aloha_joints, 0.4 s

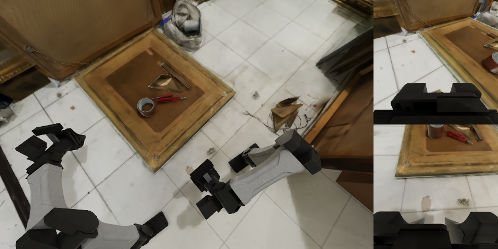R joints 93 88 60 -60 40 84, 64 -47 84, 64 6 -77, 12 -99 2, 54. L joints 13 121 98 -21 28 21, 543 362 110, 72 -33 -61, -38 -92 5, 16. Camera 120 14 780, 28 -19 -94, -55 -84 1
[0.219, 2.117, 1.713, -0.375, 0.495, 0.374, 0.21, 1.615, 1.532, 1.046, -1.041, 0.694, 1.474, 0.73]

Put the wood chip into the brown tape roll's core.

[-0.081, 1.984, 1.619, -0.359, 0.254, 0.208, 0.14, 1.615, 1.532, 1.046, -1.041, 0.694, 1.474, 0.73]
